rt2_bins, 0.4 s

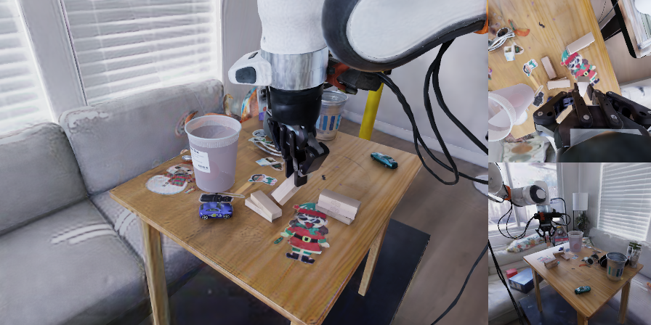R 521 158 128, -4 -13 -99, -87 48 -3, 24. Camera 332 591 434, 48 -70 -52, -82 -57 1

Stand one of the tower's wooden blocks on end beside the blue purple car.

0 160 139 129 82 145 194 255
